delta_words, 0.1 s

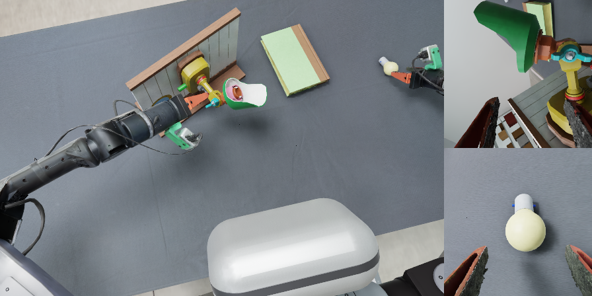R 553 979 506, -46 67 58, 89 29 36, 60. L -57 751 325, 70 43 57, -55 83 5, 51. Camera 1029, 0 96 27, 100 0 0

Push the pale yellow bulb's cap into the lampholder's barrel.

R right 1 down 2 near 1 tipaway 1 ccw 1 tipright 4 open 1 L right 0 close 1
